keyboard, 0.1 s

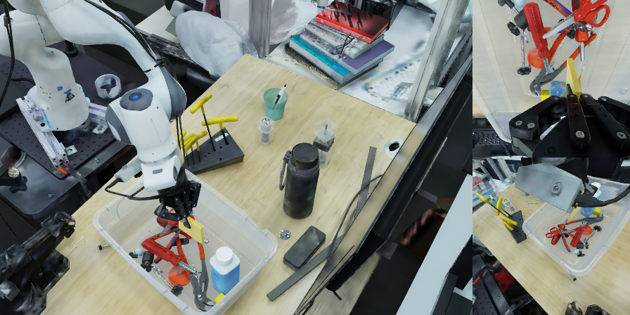R -119 1000 673, 24 95 -21, 67 0 74, 3. Camera 1152, 0 75 66, 100 0 0

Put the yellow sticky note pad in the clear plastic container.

> a1 f8 x3
